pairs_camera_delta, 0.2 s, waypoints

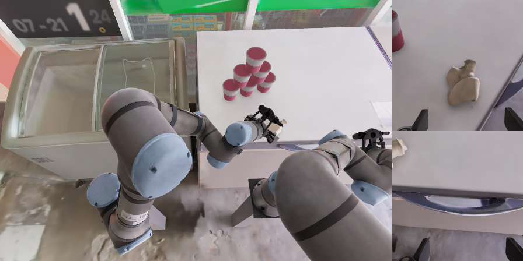R 579 94 874, -3 0 100, 99 -10 3, 88. L 304 -13 937, 57 -8 82, 64 67 -38, 88. Camera 938, -2 -48 -88

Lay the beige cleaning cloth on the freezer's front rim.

R: position x=+0 y=+7 z=+15 rotation rx=+1.4 ry=-0.6 rz=-0.4 grip=-42 | L: position x=+13 y=-5 z=+11 rotation rx=+0.0 ry=+0.2 rz=+0.3 grip=+1
